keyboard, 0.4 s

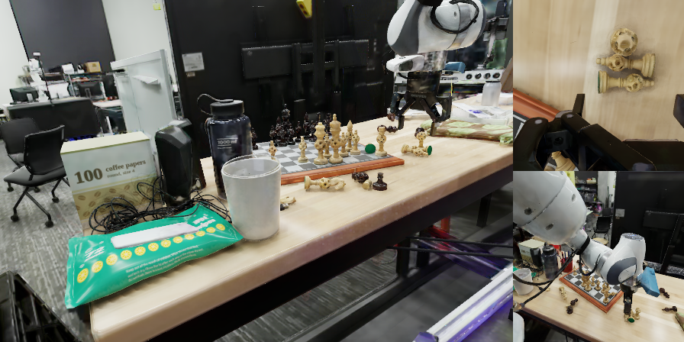R 423 205 816, 2 99 12, 63 9 -77, 83. Camera 275, -3 33 94, 100 8 0

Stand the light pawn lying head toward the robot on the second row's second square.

> d1 f16 s1
